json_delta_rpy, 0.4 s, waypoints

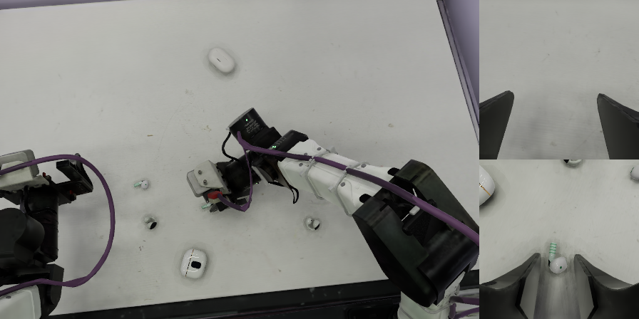R 270 33 20, -31 80 -51, 93 37 3, 33. L 360 316 92, 97 11 -21, 12 -99 1, 86. Camera 135 -11 771, 27 -3 -96, -11 -99 0

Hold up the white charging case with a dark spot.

{"right": {"position": {"x": 3.2, "y": -6.4, "z": 30.2}, "rotation": {"roll": -0.5, "pitch": -0.2, "yaw": -2.4}}, "left": {"position": {"x": -14.9, "y": -9.3, "z": -11.8}, "rotation": {"roll": -0.8, "pitch": 8.6, "yaw": 0.8}}}
